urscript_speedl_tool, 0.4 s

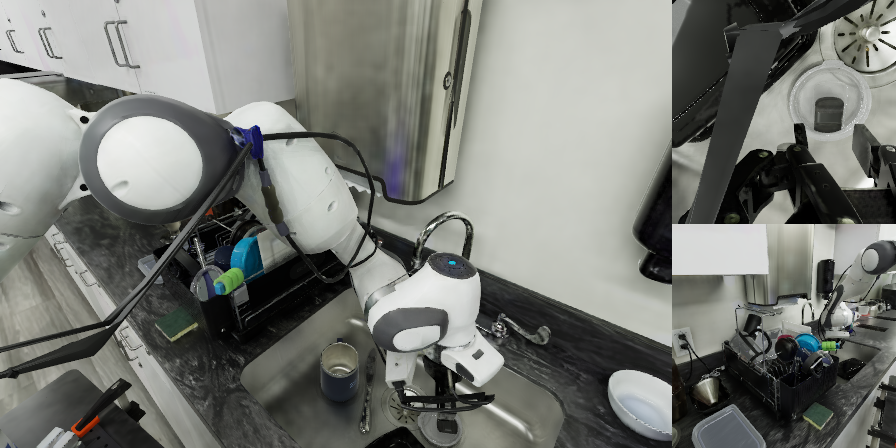R 192 653 405, 8 100 -2, 17 0 98, 39. Camera 618, -1 50 86, 100 3 0

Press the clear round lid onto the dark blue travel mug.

speedl(in_tool([-0.005, 0.010, 0.060, 0.00, 0.01, -0.01]), a=5)
rq_move(141)
